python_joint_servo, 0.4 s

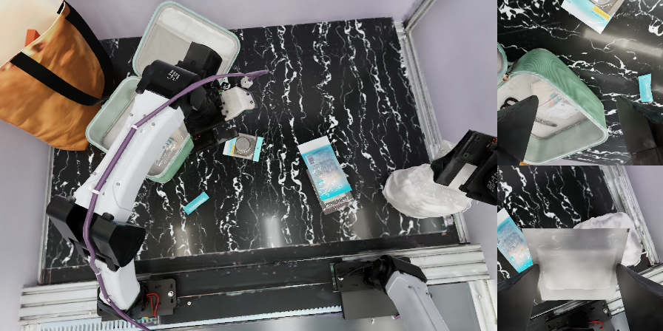R joints -26 58 73 -64 -1 -1, 215 -403 272, 61 -26 -75, -40 -92 0, 85. L joints -29 126 123 -76 8 45, 391 94 142, 9 -20 -97, -96 -27 -4, 86. Camera 146 3 768, 22 -2 -97, -9 -100 0
right.servo_j([-0.448, 1.017, 1.281, -1.119, -0.024, -0.026])
right.gripper.move(0.085)
left.servo_j([-0.515, 2.204, 2.143, -1.329, 0.139, 0.782])
left.gripper.move(0.086)

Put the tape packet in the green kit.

right.gripper.move(0.079)
left.servo_j([-0.617, 2.383, 2.256, -1.339, 0.205, 1.012])
left.gripper.move(0.087)
